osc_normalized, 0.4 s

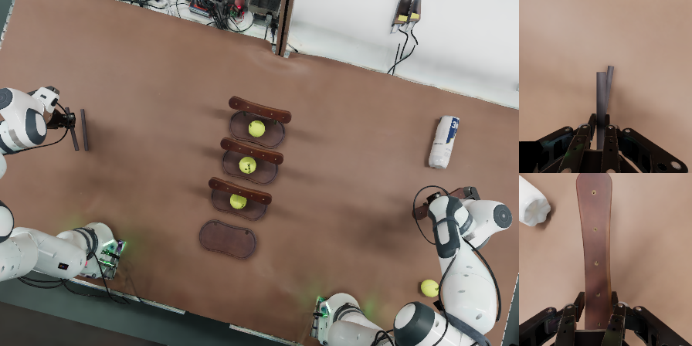R 486 -722 124, -2 10 -99, -78 -63 -5, 41. L 415 724 110, -2 -2 -100, 53 -85 1, 14. Camera 367 -64 1436, 6 1 -100, 28 -96 1

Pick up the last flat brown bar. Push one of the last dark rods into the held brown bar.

[-0.001, 0.614, 0.277, 0.161, 0.015, 0.303, 0.99, 0.049, -0.623, 0.211, -0.088, -0.029, -0.456, 0.99]
